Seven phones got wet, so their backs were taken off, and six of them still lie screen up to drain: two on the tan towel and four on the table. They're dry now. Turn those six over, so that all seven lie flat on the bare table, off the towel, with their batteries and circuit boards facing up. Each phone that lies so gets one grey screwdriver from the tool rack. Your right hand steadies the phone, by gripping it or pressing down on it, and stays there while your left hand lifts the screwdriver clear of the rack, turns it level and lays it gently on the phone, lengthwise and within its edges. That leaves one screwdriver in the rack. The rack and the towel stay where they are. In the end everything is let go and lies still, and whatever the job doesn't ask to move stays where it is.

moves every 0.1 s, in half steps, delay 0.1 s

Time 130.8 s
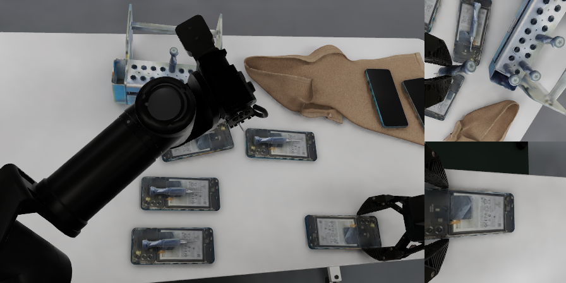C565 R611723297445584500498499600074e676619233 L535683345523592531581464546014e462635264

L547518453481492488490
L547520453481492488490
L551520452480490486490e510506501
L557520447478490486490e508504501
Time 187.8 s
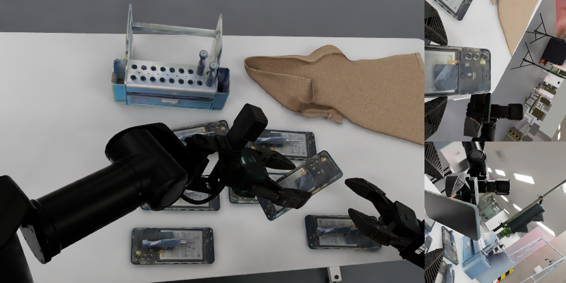C565 R584687309409489539527555579095e648654208 L573692312591541501520458411074e454632260

R487508487510488481500 L477538454518516532490
R487510487510486481500 L477540452518516532490
R487510487510484481500 L477538452517516530490
R489508487512484483500 L476542450517516530490
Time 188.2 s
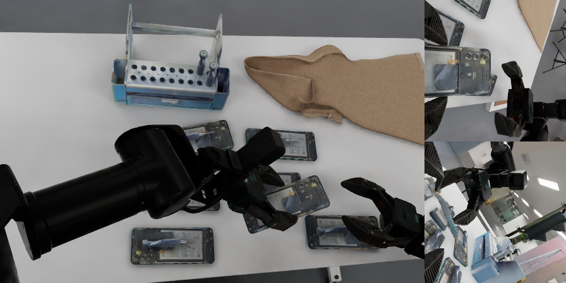C565 R582689307405500530527545585095e652652210 L568702303579561498518474405074e451628261

R491506487510484483500 L479540454517516528490
R493504493505490489500 L489522471510510517490
R495502494507490491500 L494520481510508515490e508504503
R495506492507488489500 L492526483512508519490e513506507
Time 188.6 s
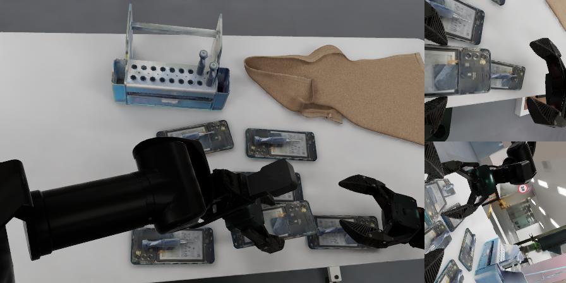C565 R580690305403507522523537590095e654651213 L563709296567574499513486402074e452626263

R498504496507490489500 L498522478510510515490
R498504496503492494500 L500514484507508511490
R496502496503492494500 L497514492507506511490
R498502498503494494500 L500512496507506509490
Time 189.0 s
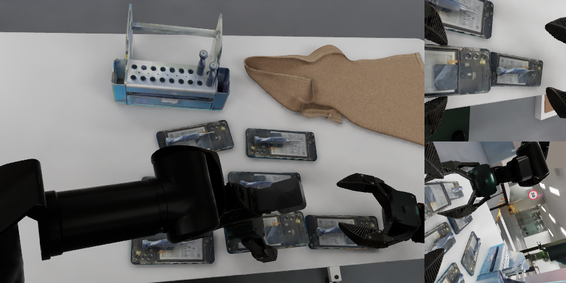C565 R580691304402512516519533592095e655650215 L562714293559581499509493401074e454627264

R500502498503494494500 L500512496507506509490
R498502496504492496500 L500512498507504509490
R498500498504494496500 L502510498507504507490
R498502498504494496500 L500510498505504508490
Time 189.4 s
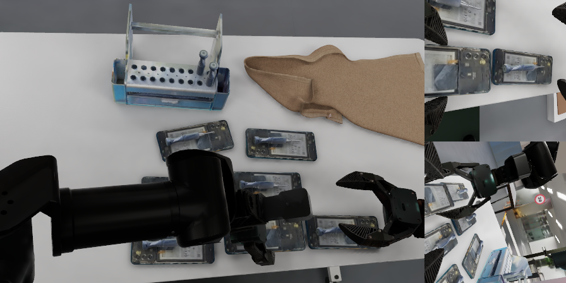C565 R580691304402515513517530594095e656649217 L562717292554584501506497400074e457627266

R498504498504494496500 L500510498505504508490
hold
hold
L500496504
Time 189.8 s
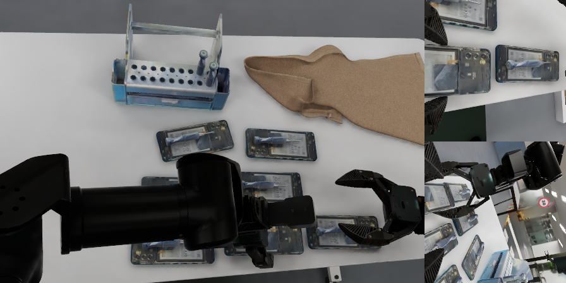C565 R580691304402516511515528595095e656649218 L562718291551586501505499400074e458627267

L500496504
hold
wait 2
L500508500
L500516500
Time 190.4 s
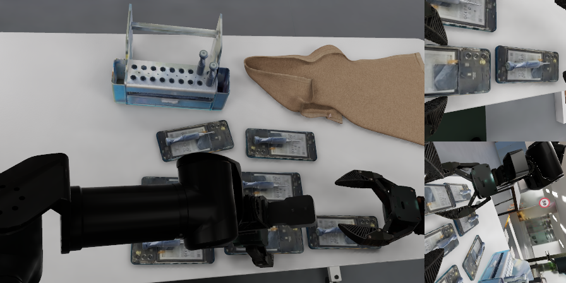C565 R580691304402517510515528595095e656649218 L562718292551586502504500400074e458627267

L500520498
L500514496
L500512496
L502514498
